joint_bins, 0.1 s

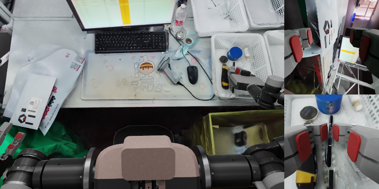R joints -136 -21 -76 118 -149 38 91, 516 -550 27, 66 -13 -74, -20 -98 -1, 20. L joints -55 -53 -25 -60 -96 125 -14, 180 646 125, 91 -26 -32, 34 2 94, 99. Camera 84 12 1121, 26 -1 -97, -2 -100 0

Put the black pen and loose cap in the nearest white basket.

128 128 128 128 128 128 128 49 128 128 128 128 128 128 128 231
